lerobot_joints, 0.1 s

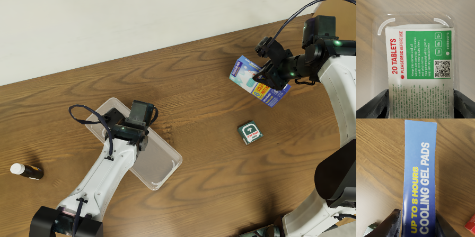R joints -22 112 102 -59 -28 -51, 448 -343 185, 46 32 -83, 56 -83 -2, 27. L joints -30 116 81 -37 -25 -57, 420 97 60, 44 24 -86, 52 -85 3, 49. Camera 154 -2 776, 35 -10 -93, -28 -96 0
{"right_j1.pos": -21.5, "right_j2.pos": 111.7, "right_j3.pos": 101.7, "right_j4.pos": -58.8, "right_j5.pos": -28.1, "right_j6.pos": -50.8, "right_grip.pos": 28, "left_j1.pos": -30.0, "left_j2.pos": 116.3, "left_j3.pos": 81.2, "left_j4.pos": -36.9, "left_j5.pos": -24.8, "left_j6.pos": -57.4, "left_grip.pos": 52}

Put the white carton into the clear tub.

{"right_j1.pos": -21.5, "right_j2.pos": 111.7, "right_j3.pos": 101.7, "right_j4.pos": -58.8, "right_j5.pos": -28.1, "right_j6.pos": -50.8, "right_grip.pos": 0, "left_j1.pos": -30.2, "left_j2.pos": 119.7, "left_j3.pos": 80.4, "left_j4.pos": -35.4, "left_j5.pos": -25.2, "left_j6.pos": -58.0, "left_grip.pos": 49}
